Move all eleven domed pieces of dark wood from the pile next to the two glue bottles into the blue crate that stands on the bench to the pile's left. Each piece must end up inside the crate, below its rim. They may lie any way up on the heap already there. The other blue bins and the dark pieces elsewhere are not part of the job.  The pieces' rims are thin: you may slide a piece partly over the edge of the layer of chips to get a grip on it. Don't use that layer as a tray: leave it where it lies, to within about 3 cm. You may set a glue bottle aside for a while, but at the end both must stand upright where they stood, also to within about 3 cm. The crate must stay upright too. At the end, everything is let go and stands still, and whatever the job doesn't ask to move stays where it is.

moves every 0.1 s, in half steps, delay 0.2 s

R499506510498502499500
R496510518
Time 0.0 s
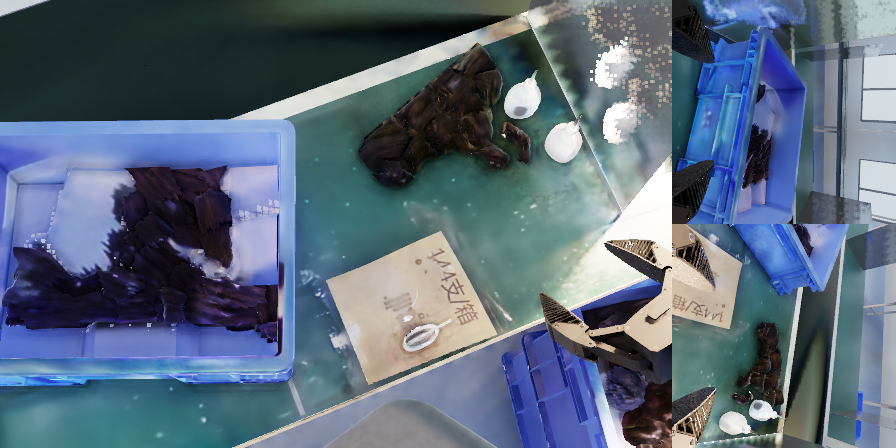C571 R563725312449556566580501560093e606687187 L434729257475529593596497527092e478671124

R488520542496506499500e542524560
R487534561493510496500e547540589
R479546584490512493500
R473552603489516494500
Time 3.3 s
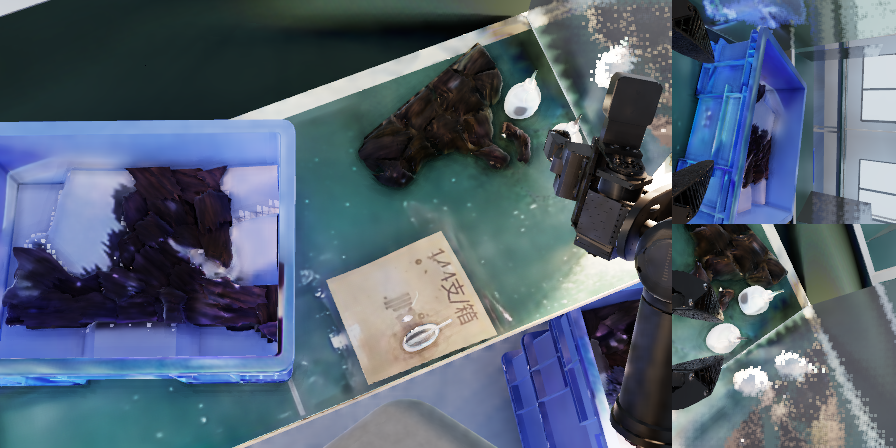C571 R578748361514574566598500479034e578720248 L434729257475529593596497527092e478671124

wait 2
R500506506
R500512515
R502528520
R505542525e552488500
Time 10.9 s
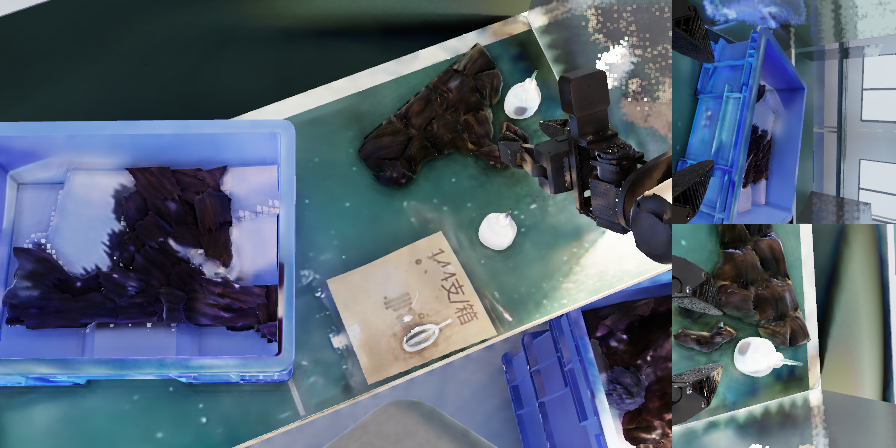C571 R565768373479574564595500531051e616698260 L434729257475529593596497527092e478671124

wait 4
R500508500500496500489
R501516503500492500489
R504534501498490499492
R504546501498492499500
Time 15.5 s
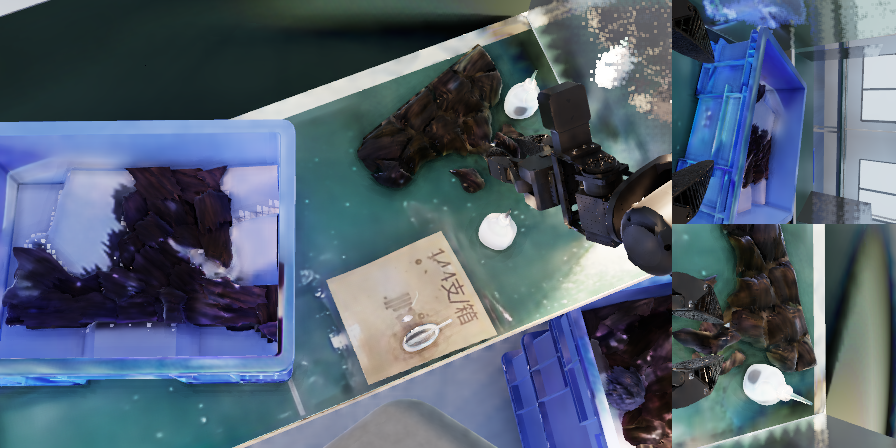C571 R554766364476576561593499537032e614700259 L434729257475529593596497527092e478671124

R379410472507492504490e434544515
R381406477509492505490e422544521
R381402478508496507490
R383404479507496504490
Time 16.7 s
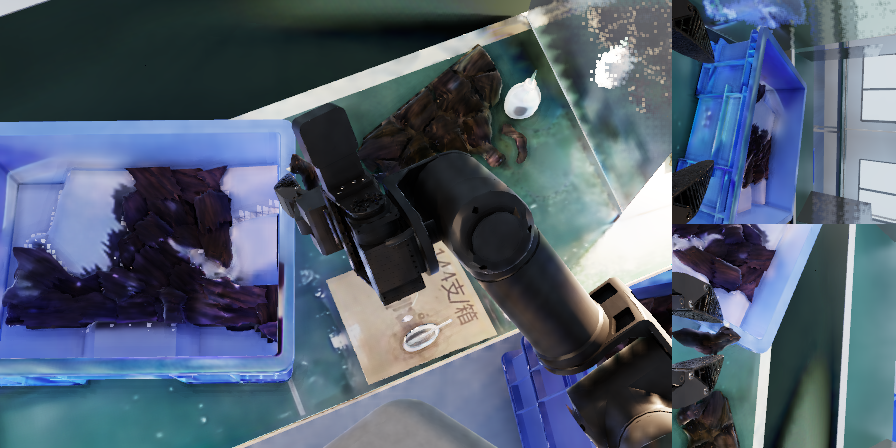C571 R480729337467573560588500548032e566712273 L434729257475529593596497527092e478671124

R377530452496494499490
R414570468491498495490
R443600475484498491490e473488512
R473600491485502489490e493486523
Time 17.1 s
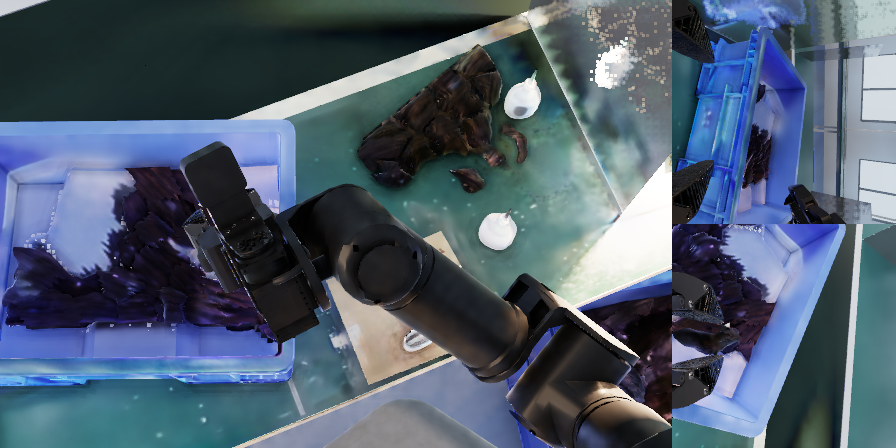C571 R460737329466576556586501551032e555711275 L434729257475529593596497527092e478671124

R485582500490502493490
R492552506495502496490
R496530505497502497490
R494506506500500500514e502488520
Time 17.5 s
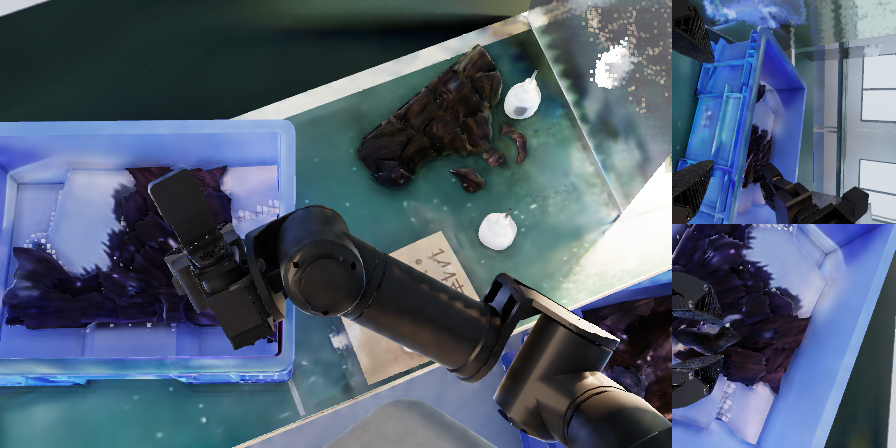C571 R456756327472583548586500550032e552710276 L434729257475529593596497527092e478671124

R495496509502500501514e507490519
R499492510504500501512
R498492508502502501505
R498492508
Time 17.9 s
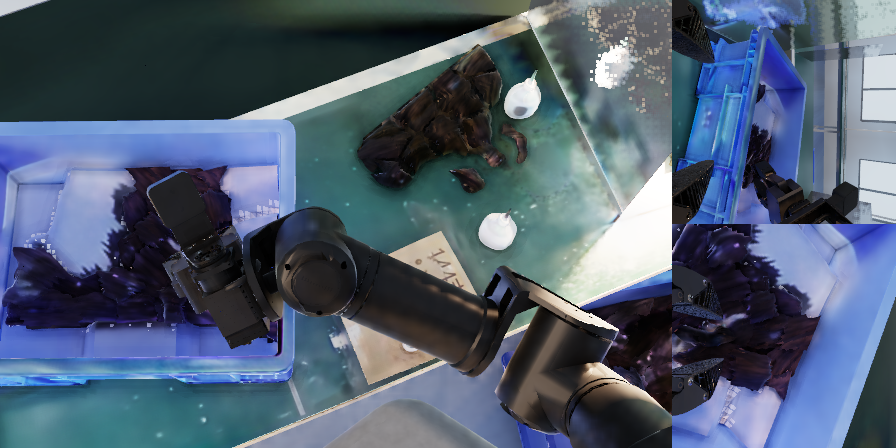C571 R455758326472583547586500551044e552709278 L434729257475529593596497527092e478671124

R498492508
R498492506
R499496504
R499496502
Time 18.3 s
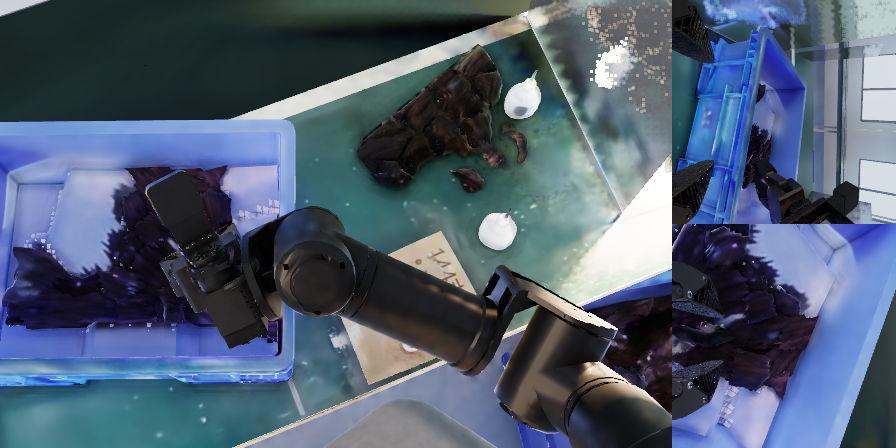C571 R455757327472583548586500550045e552709278 L434729257475529593596497527092e478671124

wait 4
R501488503501500503500
R503476503503500503500
R510450503509500505500
R514430502513500506500e529492520
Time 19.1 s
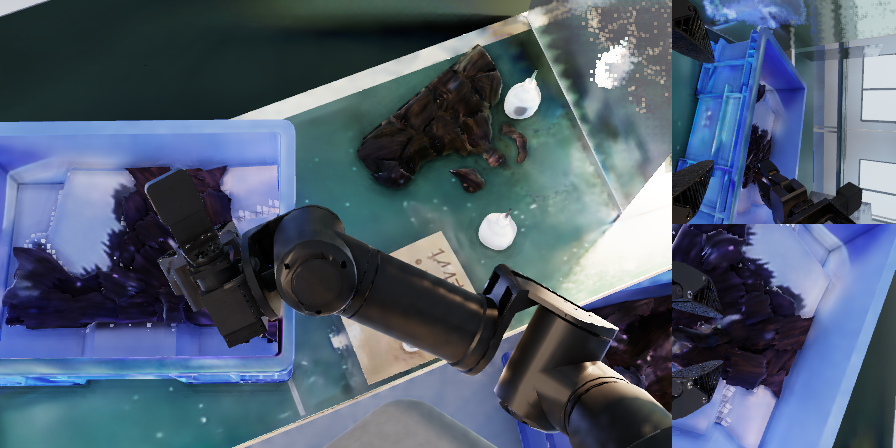C571 R455754328471582550587500550045e554708279 L434729257475529593596497527092e478671124

R534408511516500509500e552488527
R556398522520498511500
R592428534513502506517
R621464541506504502517
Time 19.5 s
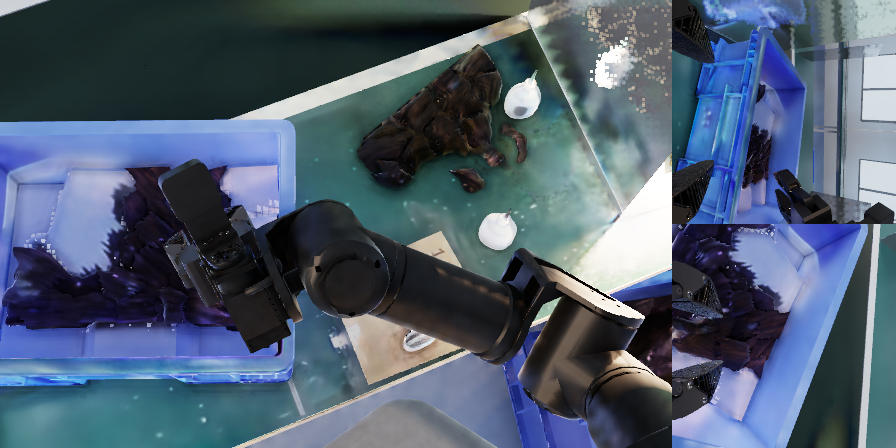C571 R462736330466574558586500550045e563707281 L434729257475529593596497527092e478671124

R636492548502506501526
R632500547502506501518
R635514545501504498524
R633524543500504500517
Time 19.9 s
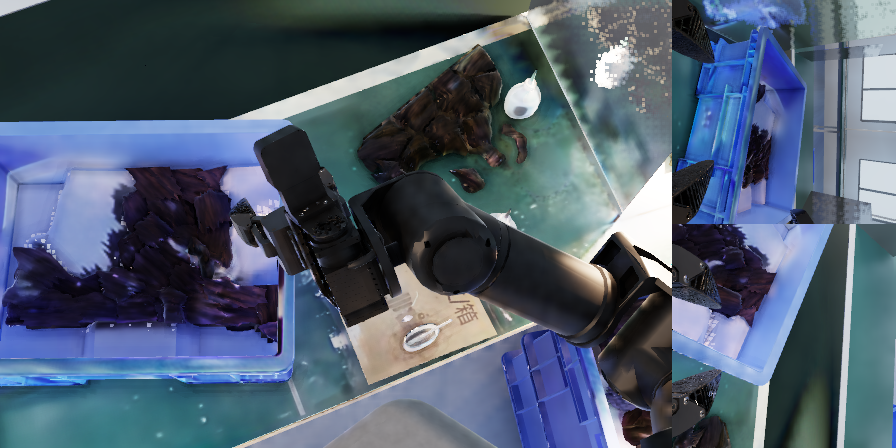C571 R490732340467572561588500547073e587703281 L434729257475529593596497527092e478671124

R631544542497506497512e601472461
R628560541492508493505e579474463
R621576537488510492500
R620584539488510492500
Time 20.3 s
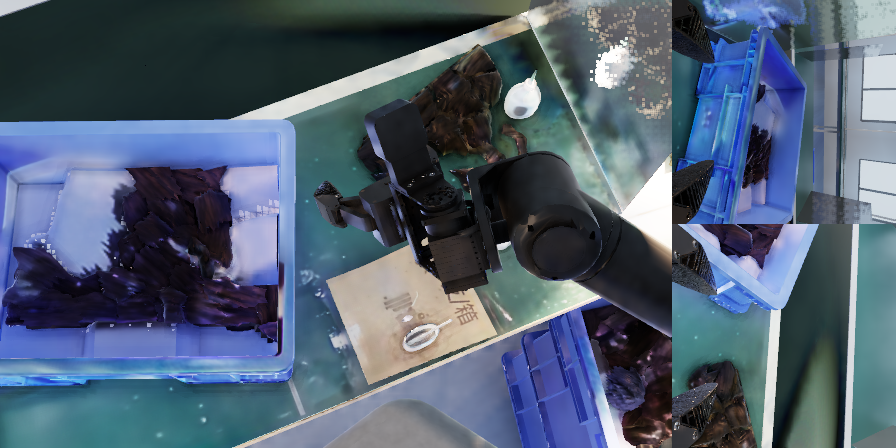C571 R514741348470575559590501544088e606697276 L434729257475529593596497527092e478671124

R613590534487508494500
R611588534488508492500
R594574528490506493500
R577560523491506495500
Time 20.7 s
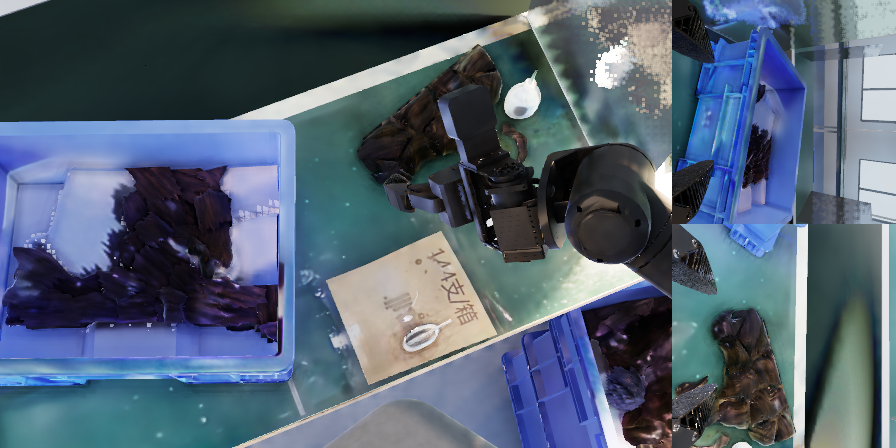C571 R533756355475580555592501540088e614693272 L434729257475529593596497527092e478671124

R552540515495504496500e504502493
R537528510e500506494
R514514502
R508508501
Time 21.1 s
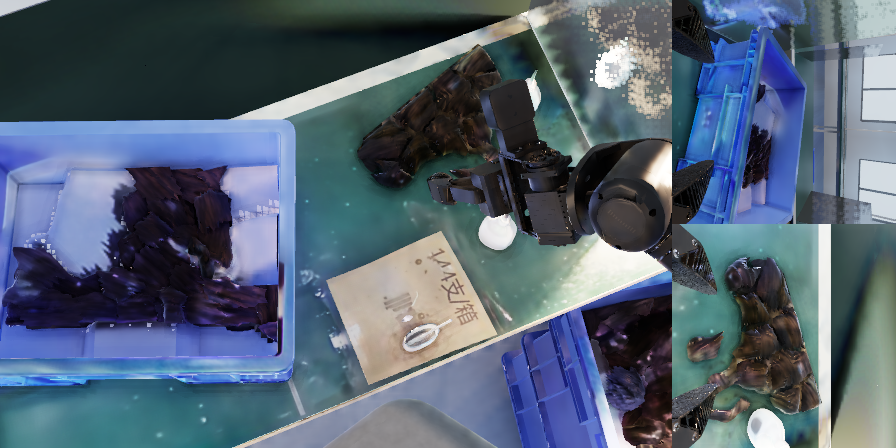C571 R545764359478582552592500538088e617691271 L434729257475529593596497527092e478671124

hold
hold
R503496490500506500500
R506490481504512499500
R509478452510524501483
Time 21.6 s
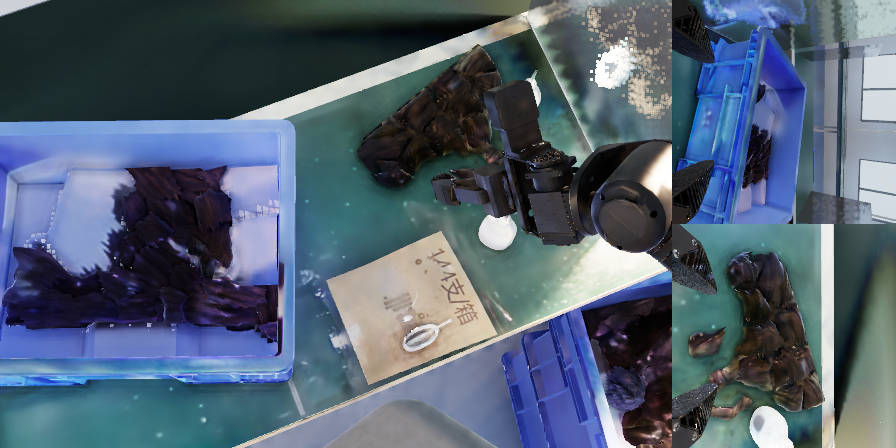C571 R546764358481582554594499535088e618692267 L434729257475529593596497527092e478671124

R514470431514534502483
R517460401518544504466
R524452388524550504474
R516460392520544504470
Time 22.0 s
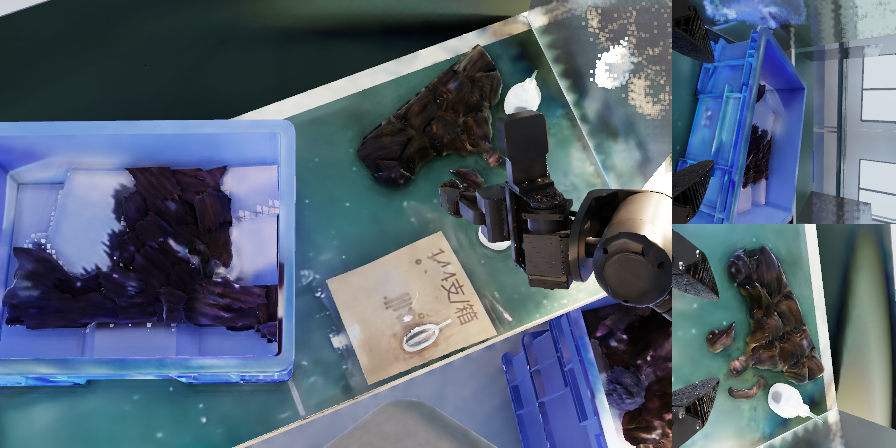C571 R550755346498572569600497506063e619697252 L434729257475529593596497527092e478671124

R512468405513538504480e465546388
R506480437510526503484e464536417
R501490458505516504491
R502496482502508501495
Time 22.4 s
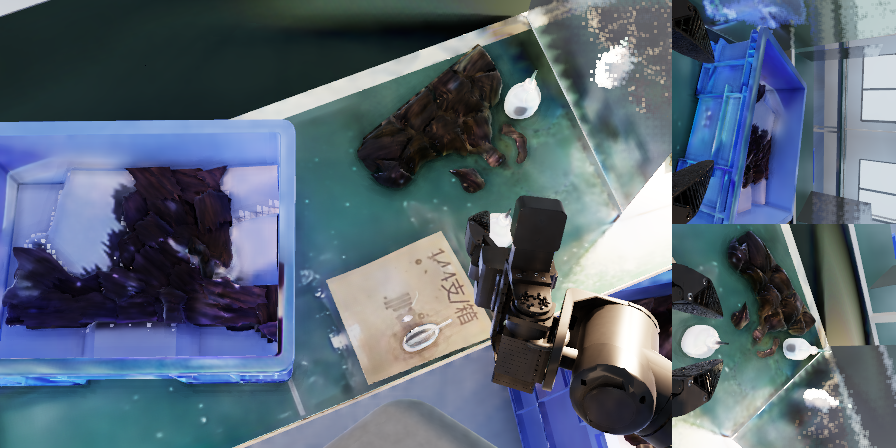C571 R553748331513565575598500483038e616703236 L434729257475529593596497527092e478671124

R497502491
hold
hold
hold
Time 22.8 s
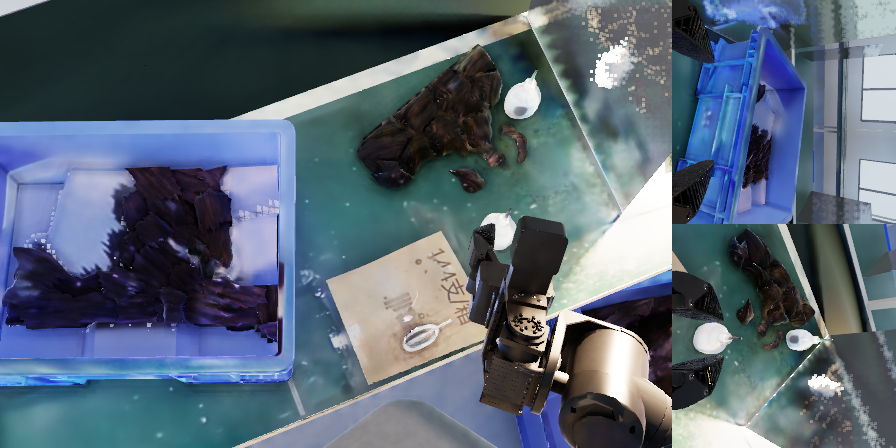C571 R553747329516564575598500479034e614705232 L434729257475529593596497527092e478671124

R498508499
R496514501
R498530512
R501542521e479516487
R508548528e475518488
R510546528
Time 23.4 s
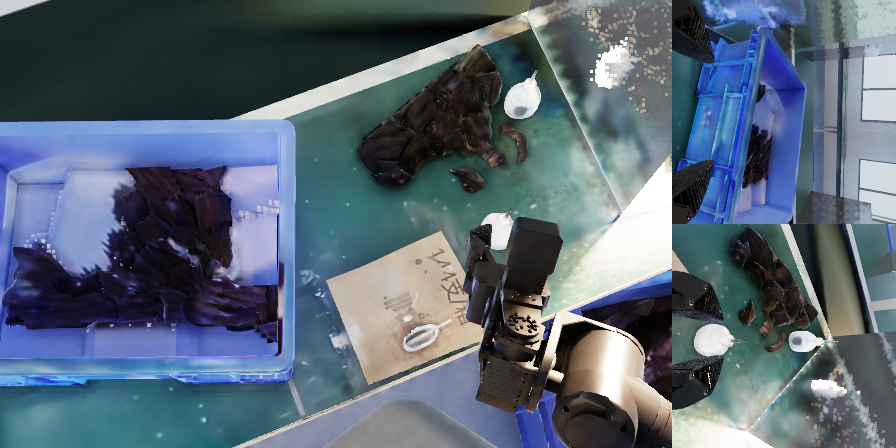C571 R553753331516564575598500480034e612706232 L434729257475529593596497527092e478671124

R508530526
R505516518
R501506509500500500474
R501502503500500500474
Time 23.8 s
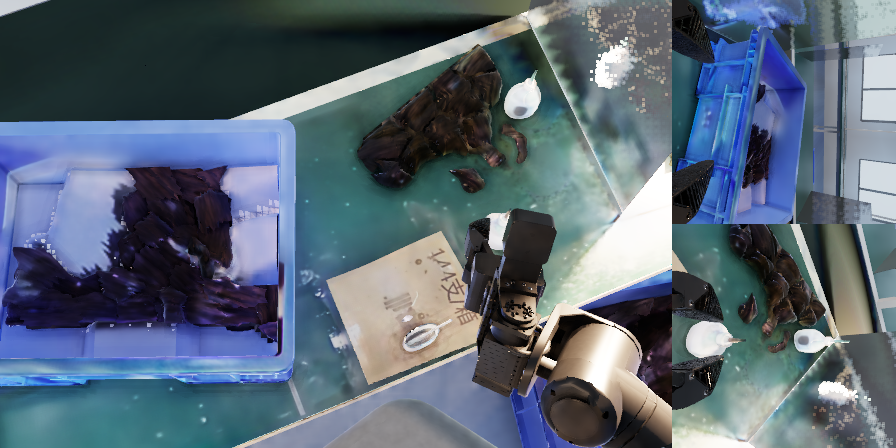C571 R554759336516564575598500479030e609708231 L434729257475529593596497527092e478671124

R499500502500498500482
R499500502500498500494
R500500500500500500493
R500500500500500500493
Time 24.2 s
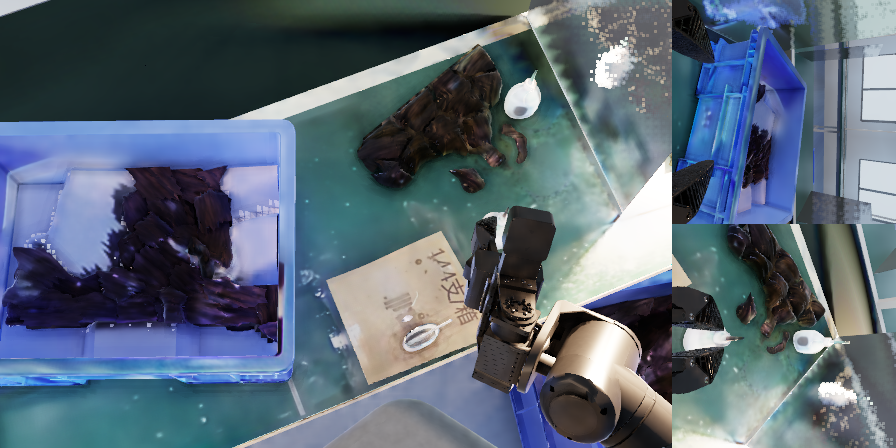C571 R554759336516564575598500479015e609709232 L434729257475529593596497527092e478671124

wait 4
R500496500
R500490500
R503476503
R504464506
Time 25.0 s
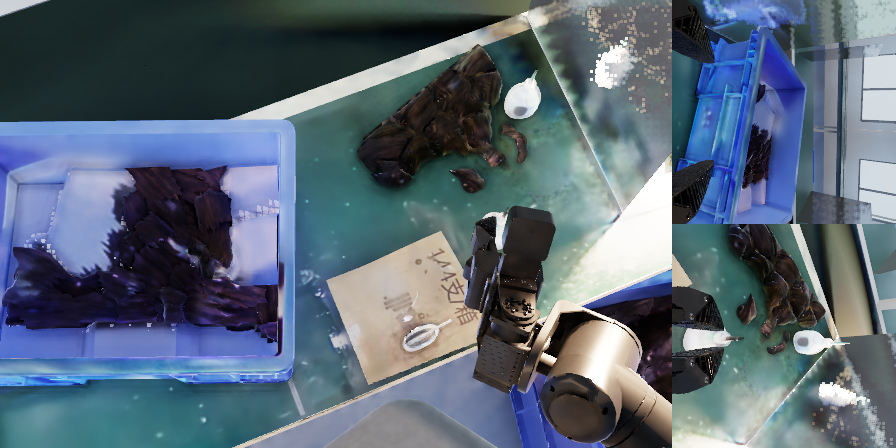C571 R554758336516565575598500480015e610708232 L434729257475529593596497527092e478671124

R519468525
R530476543e502498513
R547486563e502498520
R554494572
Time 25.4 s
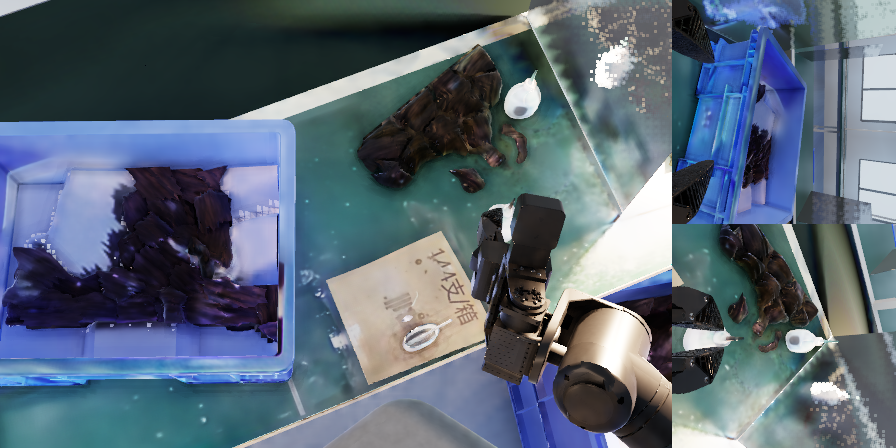C571 R557754340515565575598499480015e611707235 L434729257475529593596497527092e478671124

R563496577
R563496579
R561496578
R560494576
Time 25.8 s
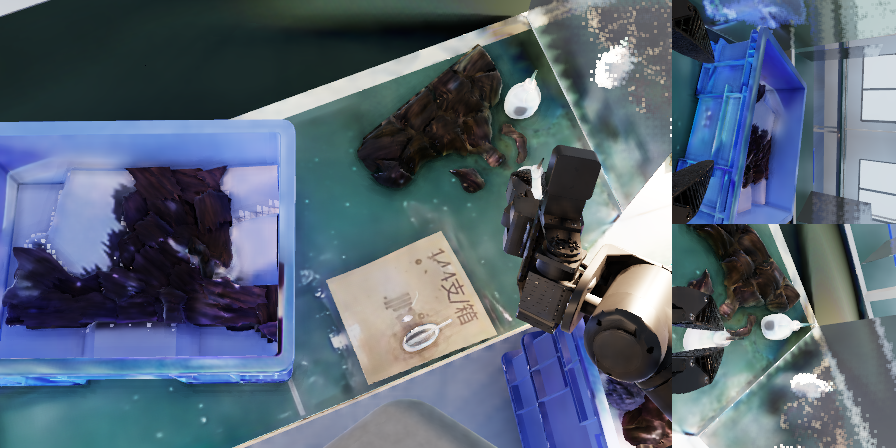C571 R568754354515565575598500480015e613705241 L434729257475529593596497527092e478671124

R553500565
R545506556
R526522531e490506511
R512530514e485512500
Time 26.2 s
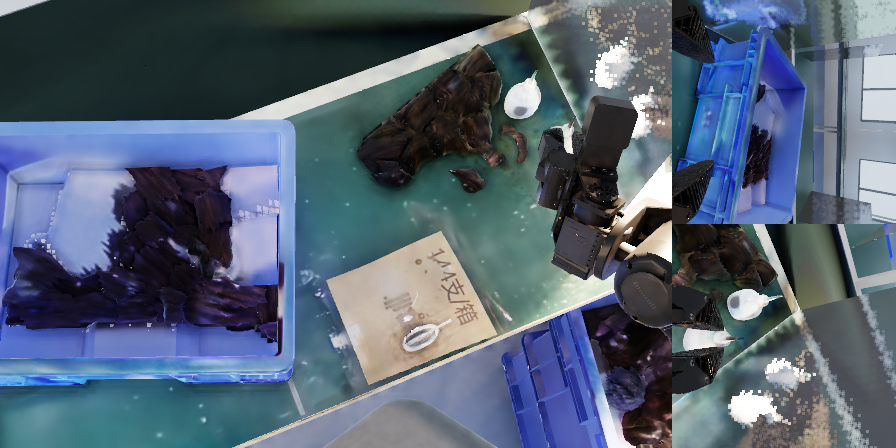C571 R578755367515565575598500480015e614704247 L434729257475529593596497527092e478671124

R501528503
R499520502
R497508501500500500519
R498504499500500500519
